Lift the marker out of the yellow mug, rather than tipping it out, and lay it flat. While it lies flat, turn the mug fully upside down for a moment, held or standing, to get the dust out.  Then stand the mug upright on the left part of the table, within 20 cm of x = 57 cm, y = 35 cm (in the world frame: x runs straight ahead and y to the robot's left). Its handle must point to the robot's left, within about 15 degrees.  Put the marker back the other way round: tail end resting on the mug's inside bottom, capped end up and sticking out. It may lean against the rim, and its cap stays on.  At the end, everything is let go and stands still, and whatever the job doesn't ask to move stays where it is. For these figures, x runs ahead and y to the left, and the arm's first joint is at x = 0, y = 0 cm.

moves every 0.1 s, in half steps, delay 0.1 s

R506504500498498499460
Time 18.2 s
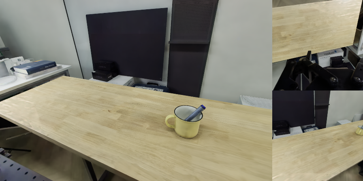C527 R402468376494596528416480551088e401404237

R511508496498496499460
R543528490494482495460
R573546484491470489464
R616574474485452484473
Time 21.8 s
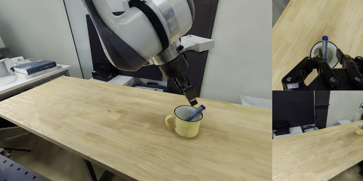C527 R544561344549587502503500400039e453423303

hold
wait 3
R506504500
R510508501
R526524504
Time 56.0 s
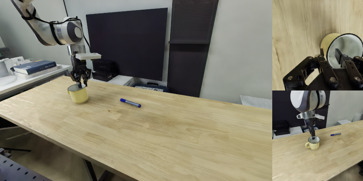C527 R418578421500598479450482415042e420445335

R505416512
R509412511
R540446497501502496500
R570484484502502491500
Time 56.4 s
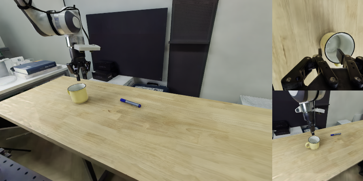C527 R419565422501598480450483415042e420441332

R622528460503502484500
R659556448506504481500
R683568442508504478500
R689570439510502477500
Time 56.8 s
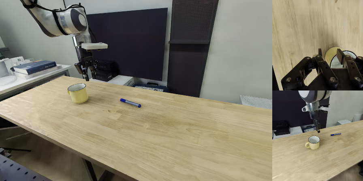C527 R440571416509598481446489417042e424439330

R668560447510500477500
R643550457509500481500
R592534477507500485500
R555524492506498490500
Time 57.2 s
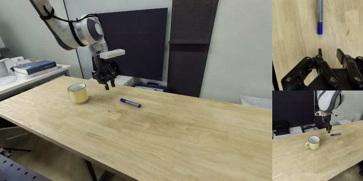C527 R464578406519597483444497417042e429439329

R524516505505498494500
R508512512505498497500
R505510515
R505510515
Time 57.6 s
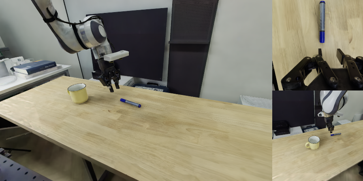C527 R467579405520597484444498417042e430439329

R507508514
R507508514
R506510511
R506510508
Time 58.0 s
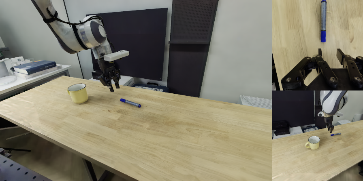C527 R467579406521597486445499417042e430439329

R505508507
R503504505
R502500507
R502498507
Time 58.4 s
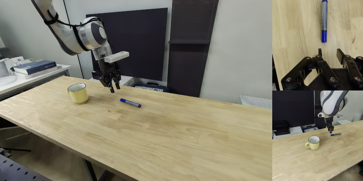C527 R467581406521597486445500417042e430439330

R500498506
hold
hold
hold
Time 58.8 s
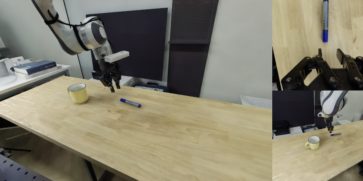C527 R467580407521597487445501417042e430440330

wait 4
R504504495
R508508494
R522530484
R534550479497502500500
R539564476
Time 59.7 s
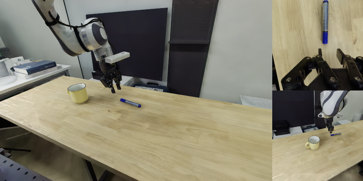C527 R469583405522596485444500417042e431442331

R541572480502502501500
R532562491
R523546498
R512528505
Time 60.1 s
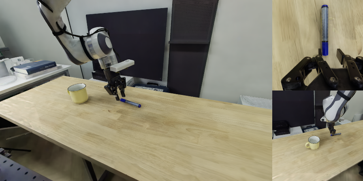C527 R474592401522596483443499418042e433446333

R506514508
R503506508
R503502508
R502502507
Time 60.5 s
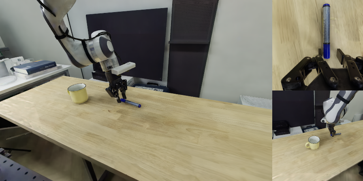C527 R475594402522596484443499418042e433448333

R502504504
R499504502503500503460
R497504500502500504460
R494502500500500503461
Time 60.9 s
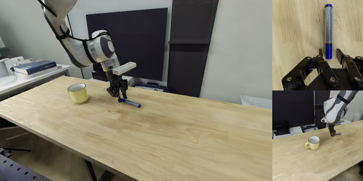C527 R476594402522596485443500418030e434448333

R496500499500498503470
R496498499500498500479
R497498500500498500483
R497498500500498500483
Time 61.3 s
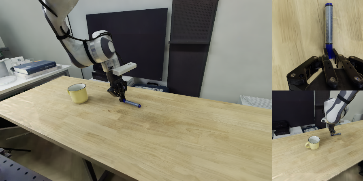C527 R476594403521597485443500418017e435448333

R498498499500500500483
R498498499
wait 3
R498490499
R498480499
R496436499
R494394498499500502490
R469346497502494510490
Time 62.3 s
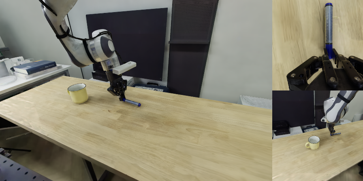C527 R476590405522597487443502418017e434444331

R443314490503490518490
R389322488508484536490
R349344485512478550490
R316384483514470560490
